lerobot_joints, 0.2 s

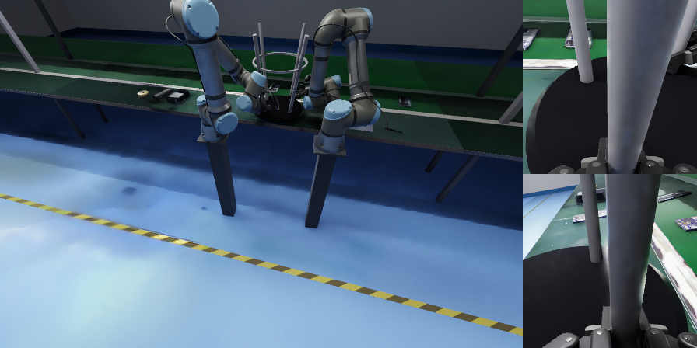R joints -68 -129 -138 41 146 -32, 397 -65 803, 7 92 -39, 98 -13 -14, 21. L joints 225 -85 -147 -162 243 158, 238 67 803, 85 -21 -48, -20 -98 8, 21. Camera -1021 -153 1481, 70 14 -70, 18 -98 -2
{"right_j1.pos": -68.2, "right_j2.pos": -129.1, "right_j3.pos": -138.3, "right_j4.pos": 40.7, "right_j5.pos": 145.9, "right_j6.pos": -32.3, "right_grip.pos": 25, "left_j1.pos": 225.5, "left_j2.pos": -85.3, "left_j3.pos": -147.1, "left_j4.pos": -161.9, "left_j5.pos": 243.1, "left_j6.pos": 158.2, "left_grip.pos": 24}

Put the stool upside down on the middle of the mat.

{"right_j1.pos": -68.2, "right_j2.pos": -129.4, "right_j3.pos": -138.2, "right_j4.pos": 41.0, "right_j5.pos": 145.9, "right_j6.pos": -32.3, "right_grip.pos": 5, "left_j1.pos": 225.6, "left_j2.pos": -85.6, "left_j3.pos": -147.4, "left_j4.pos": -161.2, "left_j5.pos": 243.2, "left_j6.pos": 158.3, "left_grip.pos": 6}
